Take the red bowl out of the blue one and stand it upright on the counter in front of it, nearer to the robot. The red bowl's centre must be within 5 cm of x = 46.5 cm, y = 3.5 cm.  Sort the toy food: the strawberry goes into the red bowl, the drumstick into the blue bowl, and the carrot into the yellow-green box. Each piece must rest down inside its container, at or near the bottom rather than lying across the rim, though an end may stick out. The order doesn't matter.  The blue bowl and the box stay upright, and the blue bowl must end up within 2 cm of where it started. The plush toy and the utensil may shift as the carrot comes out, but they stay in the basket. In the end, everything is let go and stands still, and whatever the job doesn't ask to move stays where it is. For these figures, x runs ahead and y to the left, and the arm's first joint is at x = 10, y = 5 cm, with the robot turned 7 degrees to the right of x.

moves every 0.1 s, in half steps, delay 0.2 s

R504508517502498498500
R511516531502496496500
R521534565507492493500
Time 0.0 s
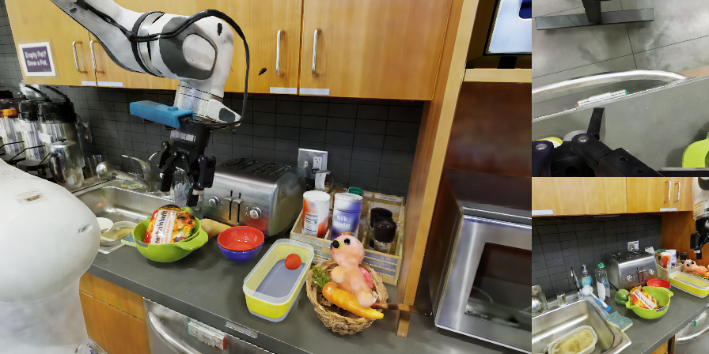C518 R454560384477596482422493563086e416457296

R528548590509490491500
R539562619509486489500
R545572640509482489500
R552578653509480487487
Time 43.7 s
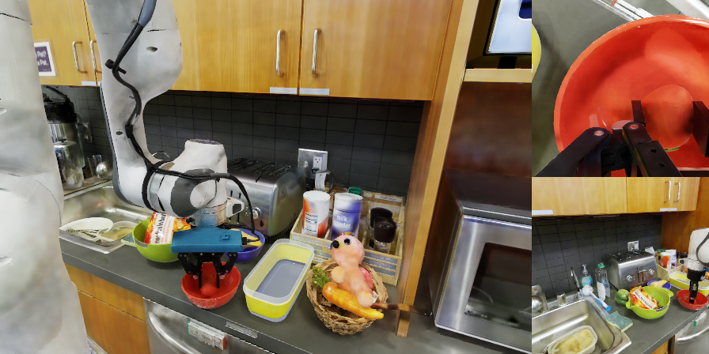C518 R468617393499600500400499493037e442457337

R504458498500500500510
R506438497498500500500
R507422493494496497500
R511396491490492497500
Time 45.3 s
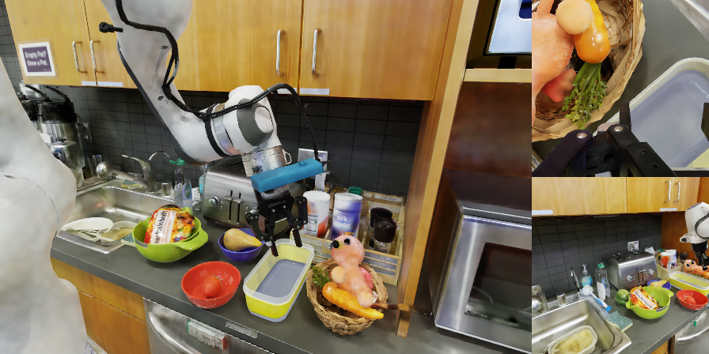C518 R518587385530592476412518456052e435454330

R548502505489490495500
R528498503492494497500
R518496502494496497500
R508494501494498499500
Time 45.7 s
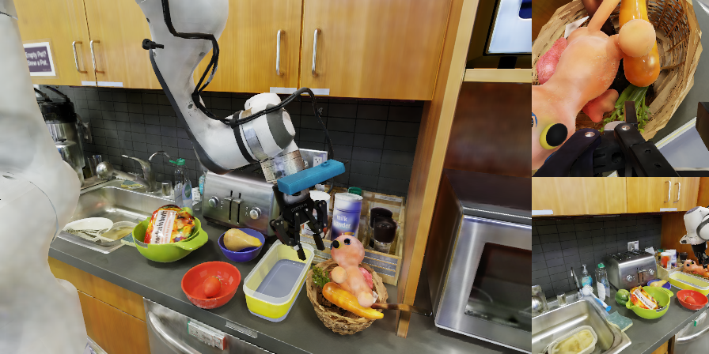C518 R527589385535590475416519450046e444456332

R502494500
R500496500
R498496500
R498496500
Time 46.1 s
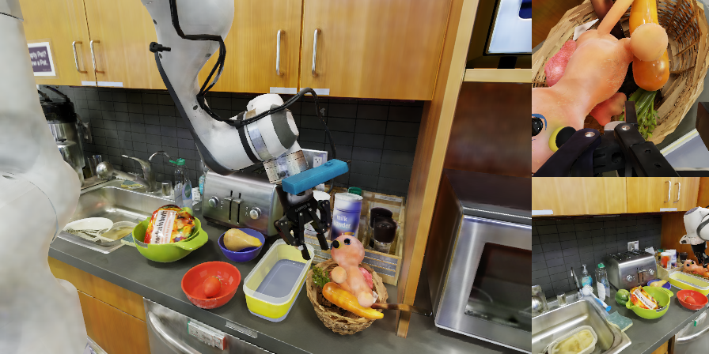C518 R529589386536590475416519449046e445456332

R498496502
R496498504
R496498504
R496500504
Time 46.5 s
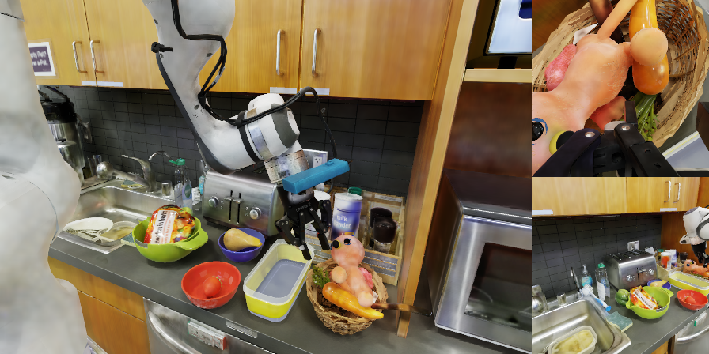C518 R529588385536589473416518449046e446456332

hold
hold
hold
hold
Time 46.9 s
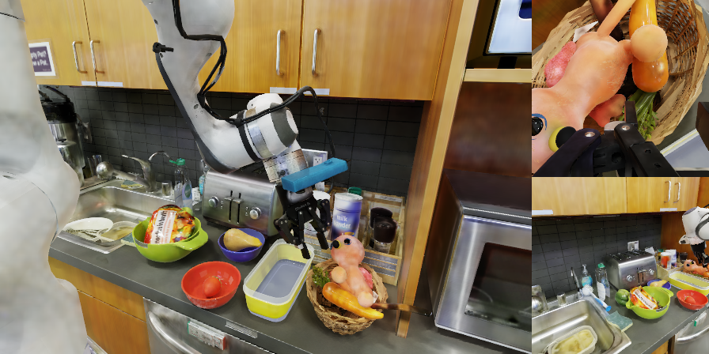C518 R528589385536589472416517448046e447457333

R505516492
R512532485
R523554478500498500500
R531572473
R533580475
R532580481508500501500
R529570489508502501500
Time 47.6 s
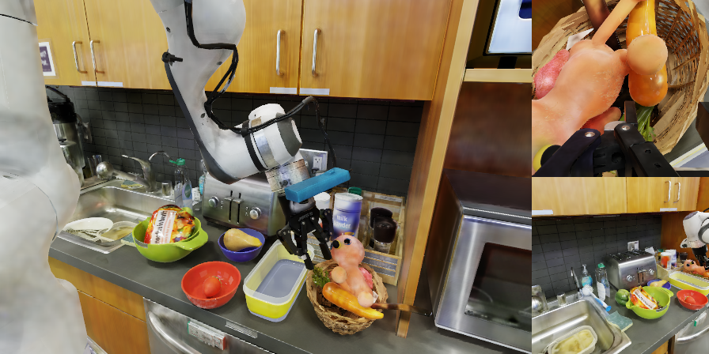C518 R531596381537588470417516446046e452458333

R525558495508502501500
R522548498508502499500
R520542500508500499500
R516534500508500499500
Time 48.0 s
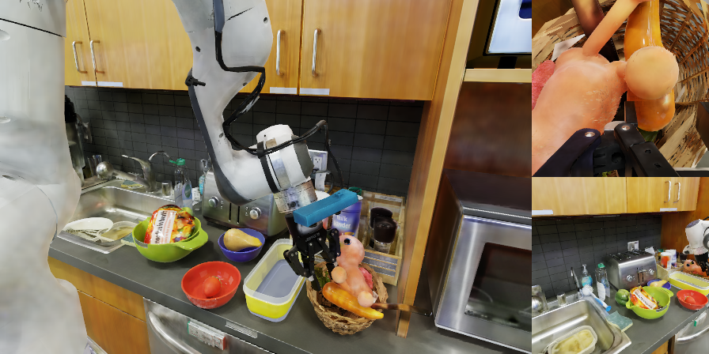C518 R535605378536588470417516446046e461462335

R512530501508502499500
R508520503508502499500
R506512505508502499500
R503508506508500501500
